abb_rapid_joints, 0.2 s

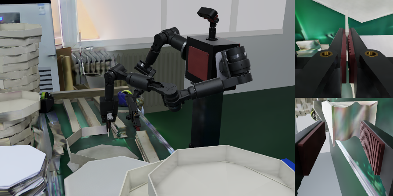R joints -96 66 70 -88 132 45 -24, 361 -58 56, 12 97 -21, -3 -21 -98, 41. L joints 10 89 -49 -39 -69 81 -135, 566 19 123, -3 -35 -94, 100 -10 1, 2. Camera 938 1678 920, -32 -88 -34, -94 34 0
T_ROB_R: MoveAbsJ [-95.5,66.5,70.1,-88.0,132.1,45.4,-23.7], vmax, fine, tool0;
T_ROB_R: g_MoveTo 41.1;
T_ROB_L: MoveAbsJ [10.4,88.8,-48.9,-38.8,-68.8,81.4,-134.6], vmax, fine, tool0;
T_ROB_L: g_MoveTo 1.9;

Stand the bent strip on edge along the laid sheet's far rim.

T_ROB_R: g_MoveTo 42.4;
T_ROB_L: MoveAbsJ [10.8,89.2,-48.6,-38.2,-68.0,79.9,-136.8], vmax, fine, tool0;
T_ROB_L: g_MoveTo 0.0;
